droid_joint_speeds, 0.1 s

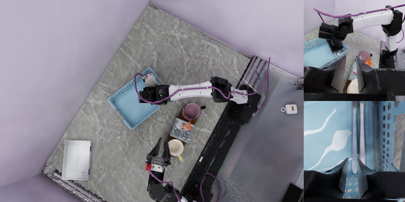R joints 32 134 113 -57 22 61, 434 -75 37, 37 -21 -91, -52 -85 -1, 23. L joints -7 65 44 24 61 -17, 283 113 309, 37 -93 4, -90 -35 25, 26. Camera 337 130 1233, 8 -15 -99, -86 -50 1

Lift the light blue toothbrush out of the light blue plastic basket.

[0.00, 0.00, 0.00, 0.00, 0.00, 0.00, 0.74, 0.00, 0.00, 0.00, 0.00, 0.00, 0.00, 0.71]
